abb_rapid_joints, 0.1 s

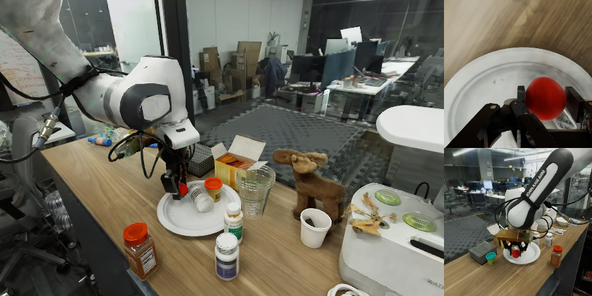R joints 8 28 0 -118 -2 147 65, 593 87 40, 2 1 -100, 84 55 2, 43. Camera 304 -346 423, 65 61 -45, 68 -74 -2
MoveAbsJ [7.8,28.4,0.2,-118.0,-1.7,147.1,65.3], vmax, fine, tool0;
g_MoveTo 42.8;

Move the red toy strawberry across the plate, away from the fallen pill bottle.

MoveAbsJ [1.8,24.0,3.3,-123.4,-4.9,146.8,42.0], vmax, fine, tool0;
g_MoveTo 2.7;
